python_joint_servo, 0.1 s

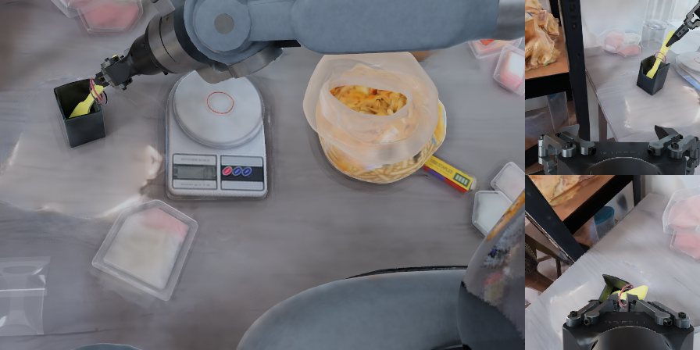R joints -143 -85 99 89 137 -24 33, 474 230 130, 26 47 -85, 68 -71 -18, 10. L joints 97 -70 -88 -114 -10 29 71, 300 446 108, 75 -32 -58, -38 -93 2, 103. Camera 6 195 853, 40 -22 -89, -8 -98 20
right.servo_j([-2.493, -1.490, 1.729, 1.548, 2.390, -0.420, 0.583])
right.gripper.move(0.010)
left.servo_j([1.687, -1.218, -1.534, -1.986, -0.167, 0.504, 1.244])
left.gripper.move(0.103)

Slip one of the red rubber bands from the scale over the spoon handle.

right.servo_j([-2.492, -1.493, 1.731, 1.542, 2.392, -0.424, 0.582])
right.gripper.move(0.017)
